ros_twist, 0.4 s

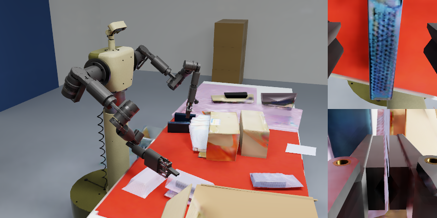R 557 -445 93, 90 -43 -9, 9 -2 100, 2. L 415 245 128, -17 -6 -98, 32 -95 0, 58. Camera 949 -1675 896, -32 88 -34, 94 34 0

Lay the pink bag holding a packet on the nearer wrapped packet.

right_twist: {linear: {x: -0.003, y: 0.000, z: -0.006}, angular: {x: -0.01, y: 0.02, z: 0.00}}
right_gripper: {position: 0.036}
left_twist: {linear: {x: 0.000, y: 0.000, z: 0.000}, angular: {x: 0.00, y: 0.00, z: 0.00}}
left_gripper: {position: 0.060}
